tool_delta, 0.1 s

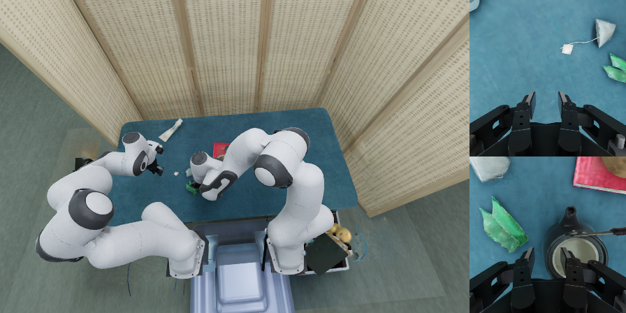R -185 1155 463, -6 100 -1, 99 6 11, 36. L -440 1086 528, 0 100 0, 94 0 -35, 32. Camera 1214, -2 87 50, 100 2 0

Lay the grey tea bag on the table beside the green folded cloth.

R500500491500500500499 L497493500500500500500
